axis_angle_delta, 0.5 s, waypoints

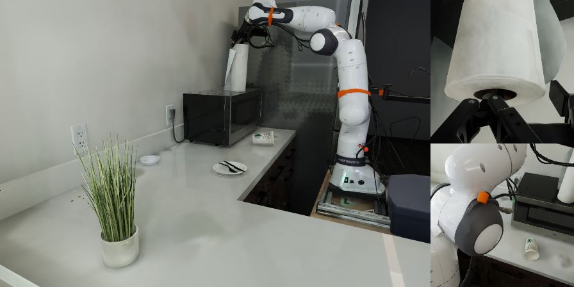R 702 -270 580, 64 -28 -72, 40 92 0, 54. Camera -31 1297 447, 47 -84 -27, -87 -49 0

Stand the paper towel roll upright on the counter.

position: 0.1 -0.1 0.1; rotation: -0.68 -0.70 -0.22 0.2; gripper: 1.4
